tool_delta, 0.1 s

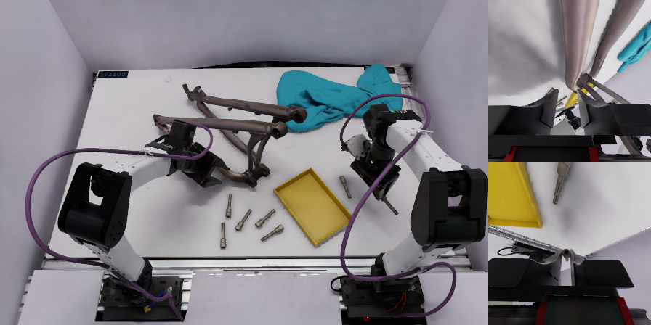R 343 856 409, 5 100 -8, 81 0 58, 17. L -86 896 494, 44 84 33, 52 -54 66, 43. Camera 953, -2 86 51, 100 2 0

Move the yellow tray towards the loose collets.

R500500500500500500483 L501505516498501500501
